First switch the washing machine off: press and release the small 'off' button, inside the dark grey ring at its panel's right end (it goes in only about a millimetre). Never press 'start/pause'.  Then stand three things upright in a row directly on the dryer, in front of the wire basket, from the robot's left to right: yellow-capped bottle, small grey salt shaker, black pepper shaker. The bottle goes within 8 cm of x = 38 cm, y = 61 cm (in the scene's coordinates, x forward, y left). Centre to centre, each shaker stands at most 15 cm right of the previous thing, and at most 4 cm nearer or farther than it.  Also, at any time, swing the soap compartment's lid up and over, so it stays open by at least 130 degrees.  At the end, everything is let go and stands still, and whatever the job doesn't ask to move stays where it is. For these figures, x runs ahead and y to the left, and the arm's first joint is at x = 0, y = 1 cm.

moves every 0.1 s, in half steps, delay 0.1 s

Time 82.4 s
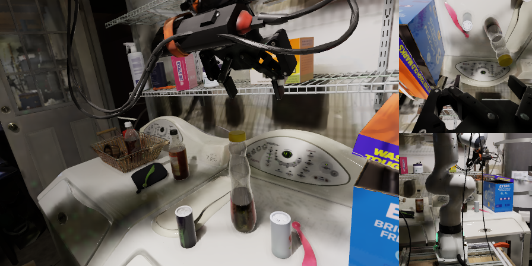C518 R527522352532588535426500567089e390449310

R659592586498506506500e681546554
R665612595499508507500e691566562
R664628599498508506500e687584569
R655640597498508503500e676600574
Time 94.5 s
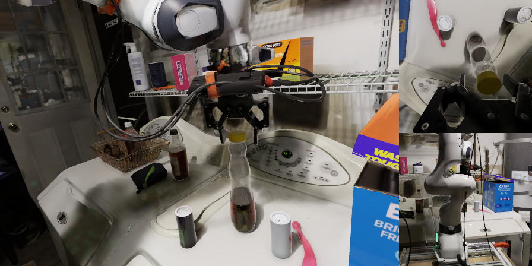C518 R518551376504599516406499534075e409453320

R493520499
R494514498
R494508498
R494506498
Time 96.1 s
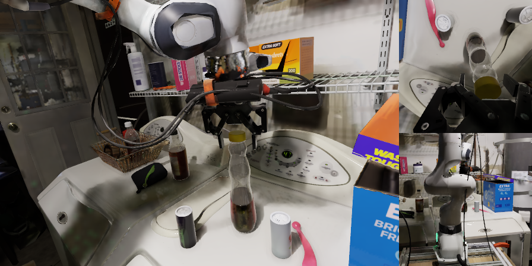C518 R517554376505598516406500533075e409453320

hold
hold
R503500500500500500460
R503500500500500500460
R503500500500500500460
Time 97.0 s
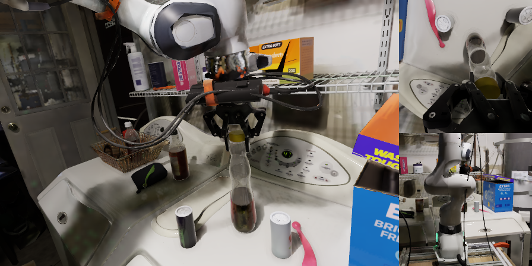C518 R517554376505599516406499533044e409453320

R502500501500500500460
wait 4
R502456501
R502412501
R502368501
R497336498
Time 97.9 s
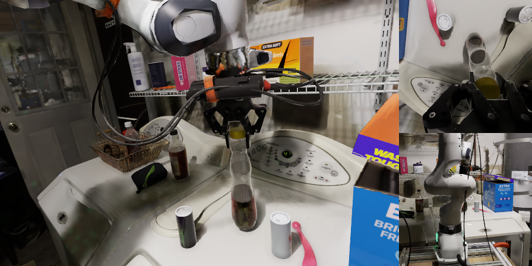C518 R518550376506598517406500533044e408453320

R495368493
R493414489
R494462488496504502490
R496488489495504503490
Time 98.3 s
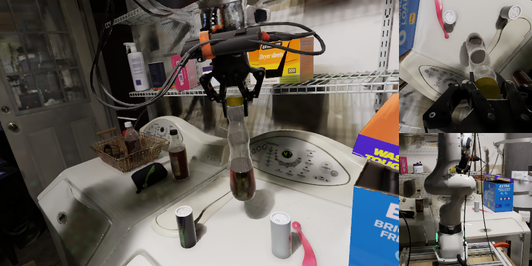C518 R518533377507598519405500532044e404452318

R497494490495504503490
R497492490495504503490
R501492493494504501490
R503490492
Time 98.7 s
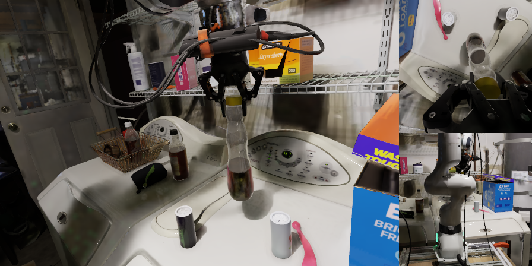C518 R517533376505598518405499532044e404452317

R504492495
R503494500
hold
hold
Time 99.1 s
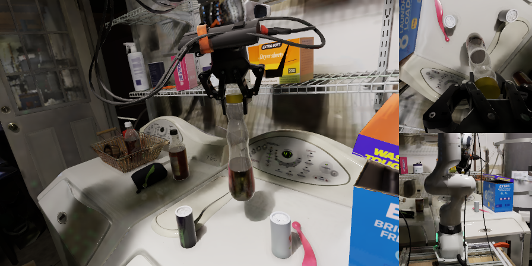C518 R518531375506598516406500533043e404452317

hold
R499502502
R499502502
R499502502
R499502502
R499502502
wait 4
R487486523
R474472546500496500490
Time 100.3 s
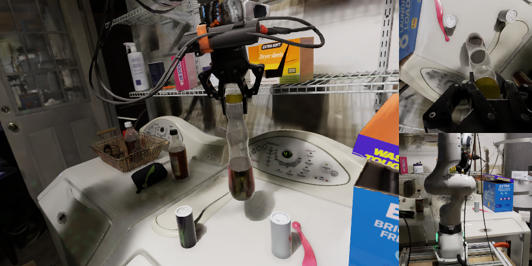C518 R517531376506599516406500533043e404452318

R464460561
R457450570500494500490
R454444571500494500490
R455444564500494500490
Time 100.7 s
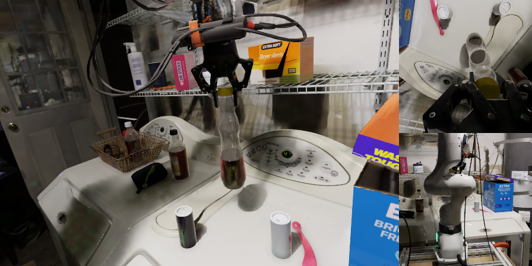C518 R513527385505599516405500531043e403452319

R455444564500494500490
R456444562500494500490
R457446560
R456446562500494500490
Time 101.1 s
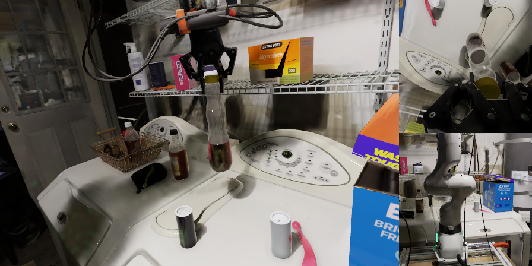C518 R506520396504599516404500527043e402452320

R456446565500494500490
R459448565500494500490
R461448566500494500490
R461450569500494500490
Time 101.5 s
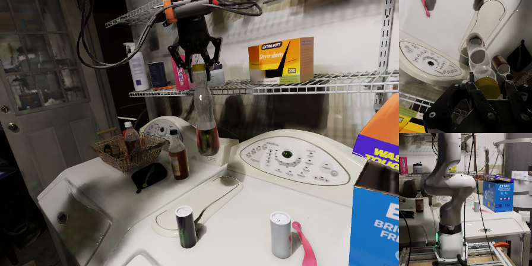C518 R499513406504599517403500524043e401452322

R464456568500494500490
R461460571500492500490
R458462572500492500490
R457464570500494500490
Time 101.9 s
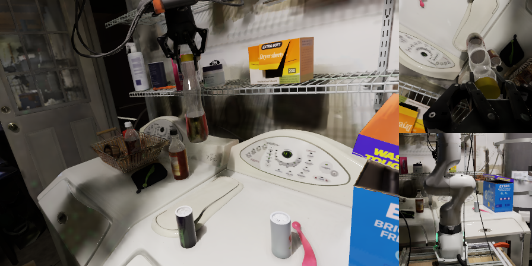C518 R492506416504598517402500521043e401452324

R453466570500494500490
R448468569500494503490
R448470566500492503490
R446474565499492502490
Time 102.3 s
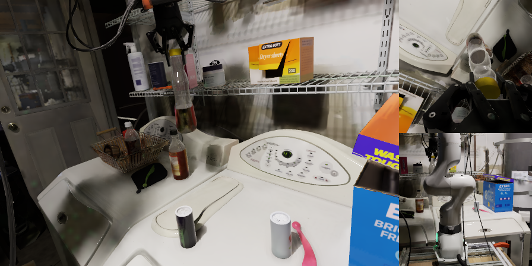C518 R483501426503598517402500518043e401452326

R442478564500492500490
R440480562500494500490
R434484560500494500490
R431486558500494500490
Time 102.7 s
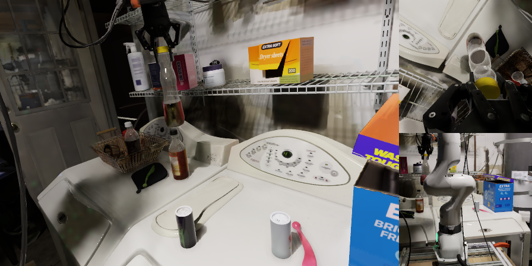C518 R473498435503599517401500514043e401453329

R432490553500492500490
R429492551502492501490
R427496550502492501490
R428498545499494502490
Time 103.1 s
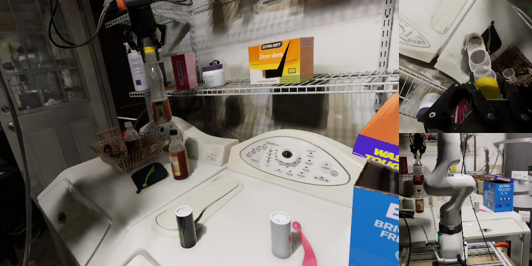C518 R461496443502598517401500510043e399453331

R426500546500494500490
R423502546500494500490
R424504544500494500490
R424508544502492501490
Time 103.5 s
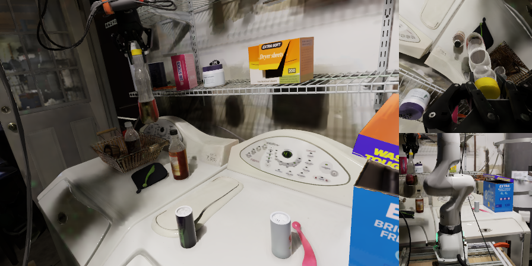C518 R448496449501599517400500507043e397453332

R424510544502492501490
R428512542502494501490
R425516543503494500490
R424520544503494500490
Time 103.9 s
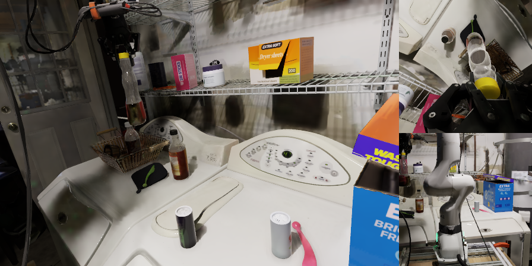C518 R436497455500599516400499504043e395453333

R424520544504494498490
R424526544504494498490
R424530544504492498490
R426532541504492498490
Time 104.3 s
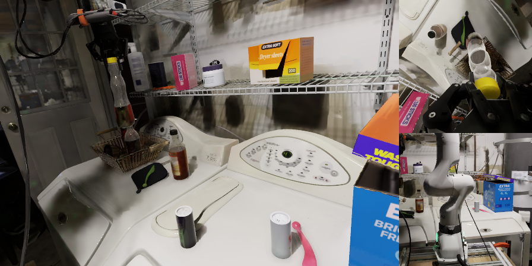C518 R423500460499599515400499500043e394454335

R425534540504494498490
R423536539506494499490
R425536537506494499490
R426540536506494499490
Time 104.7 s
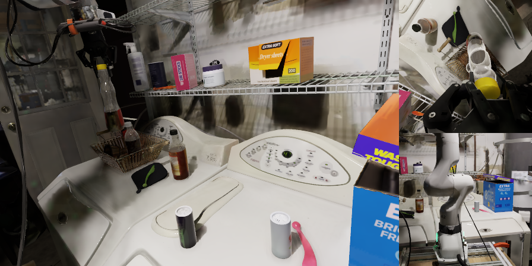C518 R410504465499599515400499497043e393454337

R424542534504494498490
R427542534504494498490
R424544534506494499490
R423544536504494501490
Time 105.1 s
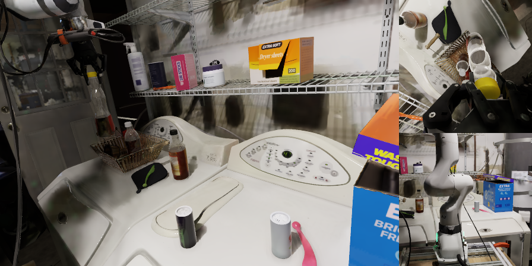C518 R398510469499599515400500493043e391455339

R425542533504494501490
R424542534504494501490
R423542536506492499490
R424542534506494499490
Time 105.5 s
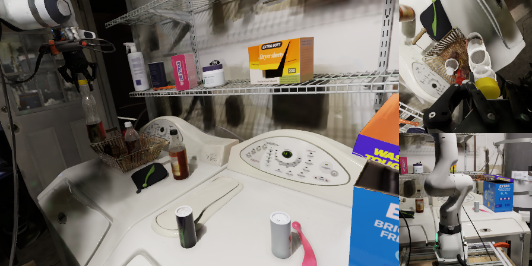C518 R386515473498599515400500490043e390456343

R421542535506494499490
R421542535504494501490
R423540536504494501490
R423542539504494501490
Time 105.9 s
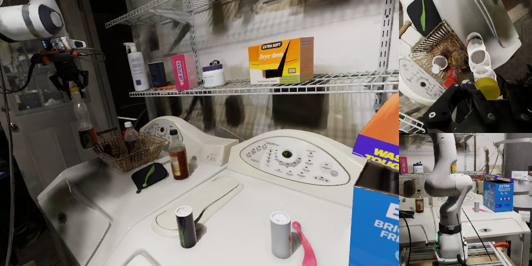C518 R373522476498599515401500487043e389458347

R425540543504494501490
R430536544505494504490
R446526539505496504490
R461524540505496504490
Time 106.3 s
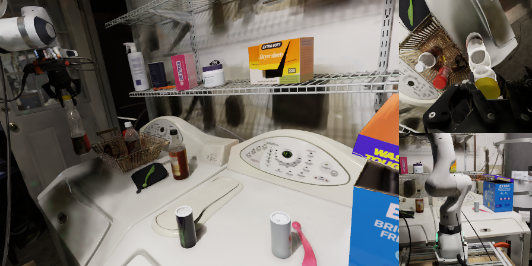C518 R362528479499599515401501484043e387461351

R472522539505498504490
R475522539505498504490
R477522535
R480518532
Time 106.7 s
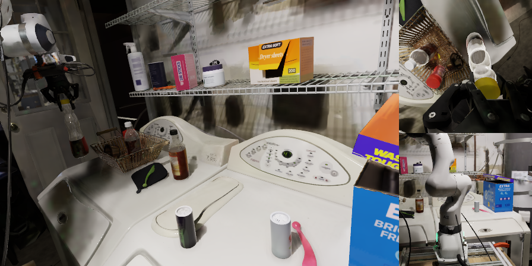C518 R358532482498599515401501483043e387463355

R482516529
R483512528
R484510526
R484510526
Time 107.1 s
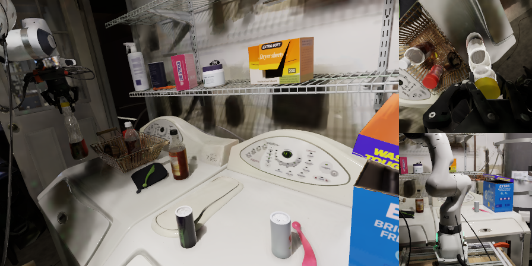C518 R356535485498599515402500483043e387465358

R486510524
R490506523
R494502518
R495500516
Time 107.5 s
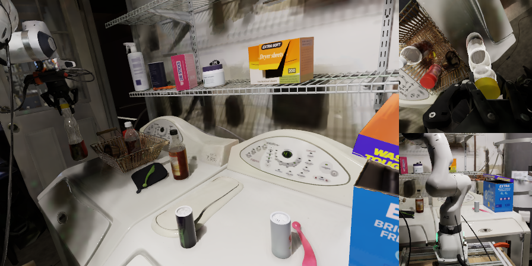C518 R354536486498599515402500483043e387466360

R496498515
R496498515
R498500512
R499500507
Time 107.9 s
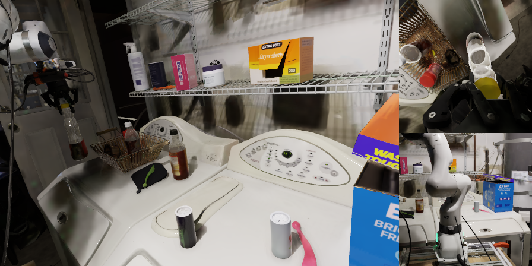C518 R354536487497599516402500483043e387467360

R499502504
R502500501
hold
hold
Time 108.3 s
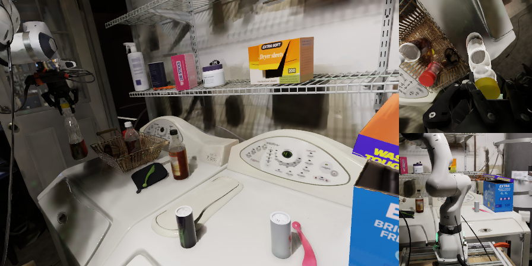C518 R354536488497599517402500483043e387467361

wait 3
R503526502
R506550505
R506550502
R507560501
R507558498
R505546497
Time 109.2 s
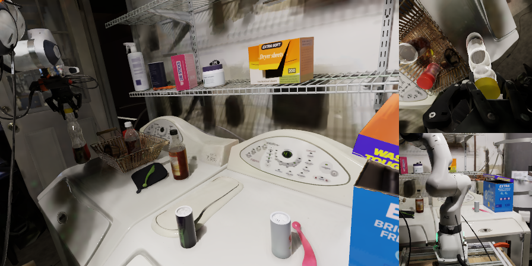C518 R355543490496598517401499483043e387469362

R505542494
R503536492
R503530492
R502528491
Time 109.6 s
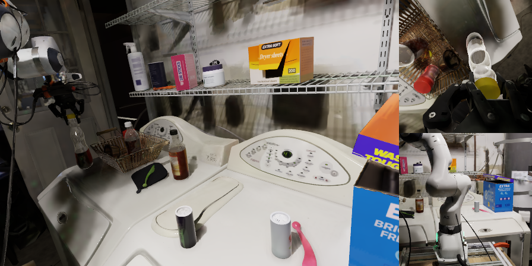C518 R355549490496599517402499482043e388470364

R502526491
R503522490
R503522490
R503520490
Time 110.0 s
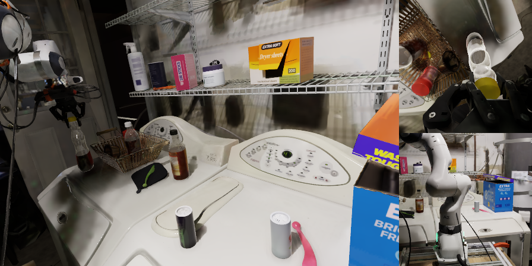C518 R355552490496599517402499482043e388470364

R502520491
R502518491
R500514490501500498526
R500510490501500498526
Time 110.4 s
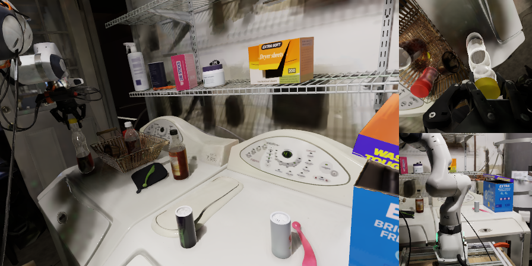C518 R355554490496598517402499482043e388471364

R500508490498500499526
R503508487498500499520
R503508487498500499510
R503508487
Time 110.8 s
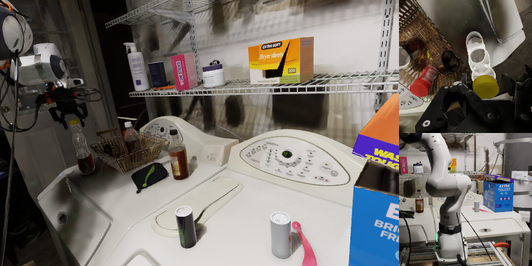C518 R355554491496598518402499482069e388471364

R503508487
R504504488
R505502491
R505498494
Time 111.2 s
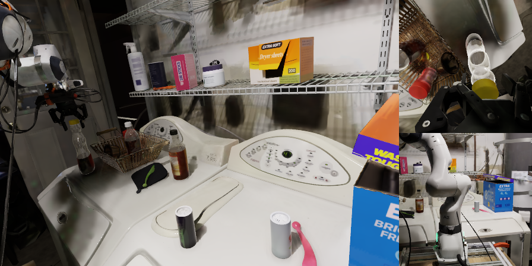C518 R355555490496599517402500481069e388470364

R505496497
R504498498
hold
hold
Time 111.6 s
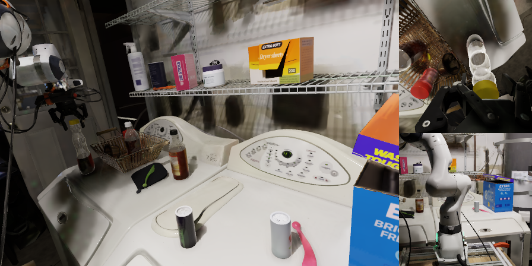C518 R356555489497598517402500482069e388470363

hold
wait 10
R500456500
R504414501
R532408489500506500500
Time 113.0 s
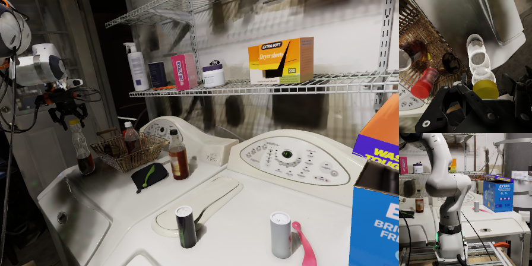C518 R355553489497598518402500482069e388469363

R560420473497512500500
R577444461496514499500
R587472454494516501500
R592490448494514501500
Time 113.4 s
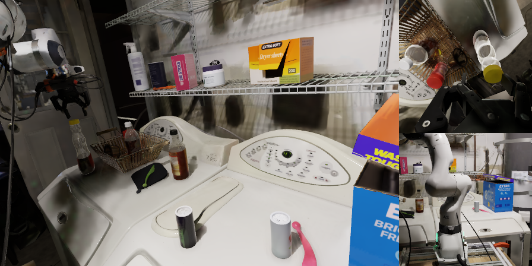C518 R363542489498598521401501487069e389466358

R592498445494514501500
R592498445497514500500
R589496448500512500500
R588494450500512500500
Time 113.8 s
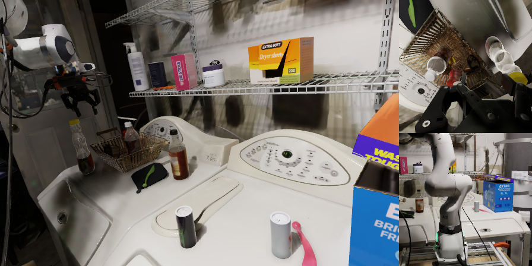C518 R378541484501598519400501497069e392462353

R588494450501512498500
R589492453503512500500
R587492454503510500500
R589492453502510501500
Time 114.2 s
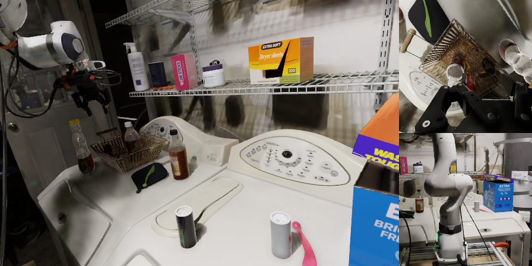C518 R392541479504598519400502506069e393459347

R587492454502510501500
R586492456502510501500
R585492457504510501500
R585494457504510501500
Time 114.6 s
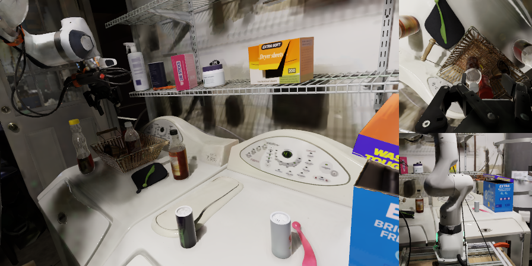C518 R406541474506598519401503514069e394457343

R583494456504510501500
R582496455502510501500
R582496455502510501500
R580498457503510502500
